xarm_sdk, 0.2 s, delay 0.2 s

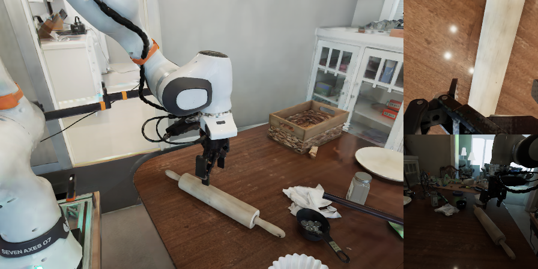R 438 53 122, 1 2 -100, 77 64 2, 89. Camera 223 -483 573, 28 83 -48, 95 -32 -1
arm.set_servo_cartesian([438.3, 53.0, 122.2, 178.8, -0.3, 130.0])
arm.set_gripper_position(850)

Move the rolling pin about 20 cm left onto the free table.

arm.set_servo_cartesian([449.3, 54.8, 104.8, 179.9, 0.0, 123.9])
